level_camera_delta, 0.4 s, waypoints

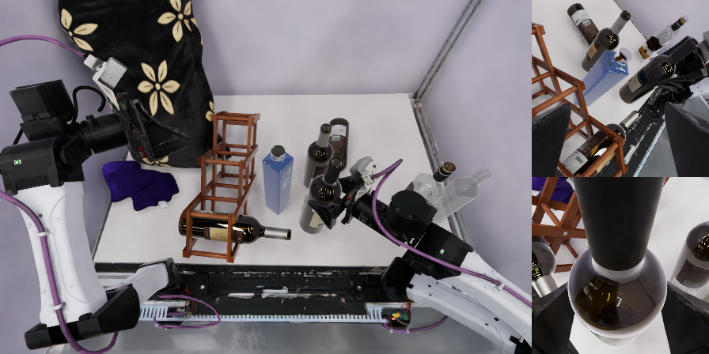R 116 588 289, -73 15 67, 68 9 73, 74. L -181 417 334, 82 22 52, 56 -50 -66, 84. Camera 853, -3 87 49, 100 3 0

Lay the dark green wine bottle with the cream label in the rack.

R494417493481511520459 L571520450532516508501
